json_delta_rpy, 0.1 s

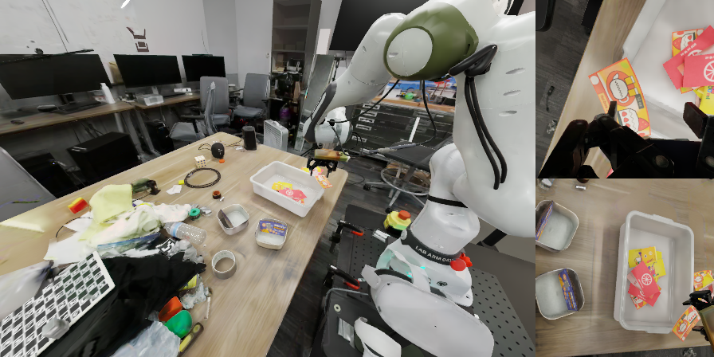R 391 -287 138, 1 2 -100, 94 35 1, 74. Camera 276 507 657, 37 -72 -59, -87 -48 3

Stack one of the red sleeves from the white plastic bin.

{"arm": {"position": {"x": 9.0, "y": 5.8, "z": 0.2}, "rotation": {"roll": -0.3, "pitch": 0.0, "yaw": -5.0}}}
